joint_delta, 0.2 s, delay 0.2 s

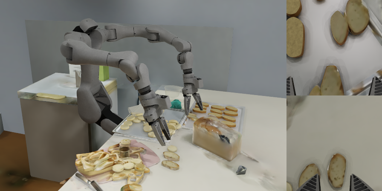R joints 17 -69 -106 -74 123 -59 -26, 629 -452 129, 40 0 -92, -15 -99 -7, 46. L joints -11 22 109 -59 -110 60 7, 654 96 57, 24 -15 -96, -51 -86 0, 119. Camera 972 -1659 803, -33 88 -34, 94 35 0

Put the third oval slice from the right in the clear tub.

R500500500500500500500502 L507501510495537486463441
